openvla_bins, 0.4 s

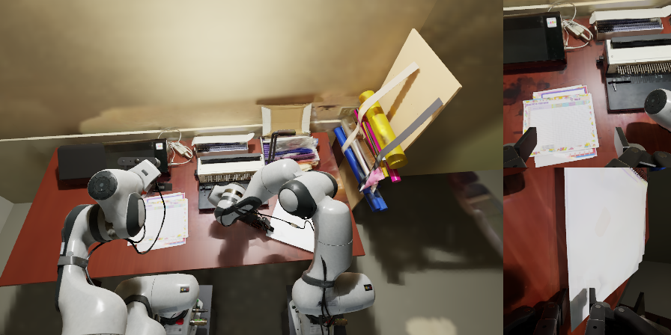R 88 304 1253, 77 55 33, 54 -28 -79, 27. L -356 74 946, -2 9 100, 100 0 2, 90. Camera 1234, 1 -55 -83

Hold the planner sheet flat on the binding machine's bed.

128 128 128 128 128 128 76 128 128 128 128 128 128 255
